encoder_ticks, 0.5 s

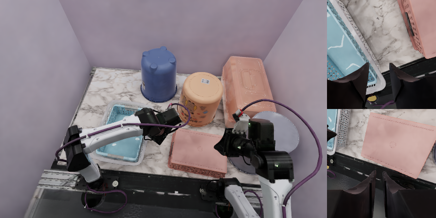R joints 6 44 72 -78 -19 8, 133 -226 279, 57 40 -72, 21 -92 -34, 12. L joints -61 95 88 -66 -17 -25, 198 33 178, 40 -8 -91, -52 -84 -15, 41. Camera -137 -14 939, 54 3 -84, 8 -100 2
2116,2547,2869,1161,1828,2137,12,1354,3133,3046,1299,1851,1766,41

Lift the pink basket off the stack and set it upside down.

2047,2571,2769,1146,1905,1897,11,1483,3201,3114,1188,1945,1717,35
